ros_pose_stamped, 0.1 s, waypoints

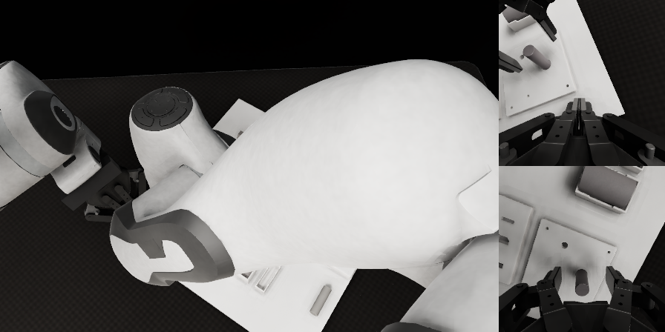R 453 94 50, -2 0 -100, -97 23 1, 54. L 481 194 30, -28 -47 -84, -58 78 -24, 1. Camera 156 5 771, 50 -1 -87, -2 -100 0
right_pose: {position: {x: 0.4533, y: 0.0940, z: 0.0501}, orientation: {x: 0.621, y: -0.784, z: -0.003, w: 0.007}}
right_gripper: {position: 0.0539}
left_pose: {position: {x: 0.4809, y: 0.1940, z: 0.0301}, orientation: {x: 0.271, y: -0.919, z: 0.195, w: 0.209}}
left_gripper: {position: 0.0013}

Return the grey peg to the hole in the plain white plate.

right_pose: {position: {x: 0.4582, y: 0.1041, z: 0.0491}, orientation: {x: 0.627, y: -0.779, z: -0.002, w: 0.000}}
right_gripper: {position: 0.0541}
left_pose: {position: {x: 0.4826, y: 0.1933, z: 0.0183}, orientation: {x: 0.270, y: -0.920, z: 0.194, w: 0.206}}
left_gripper: {position: 0.0000}
